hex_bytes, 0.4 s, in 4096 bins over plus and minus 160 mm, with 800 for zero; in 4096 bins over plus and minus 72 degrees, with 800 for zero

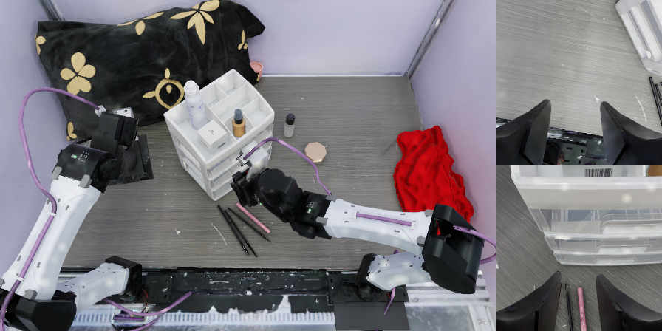R -33 787 406, -62 35 71, 76 5 64, 36. L -279 736 401, -10 82 56, 98 0 18, 49. Camera 966, -1 87 49, 100 1 0

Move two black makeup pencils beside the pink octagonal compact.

4F06167397DC5C18239698008008008008008006FC
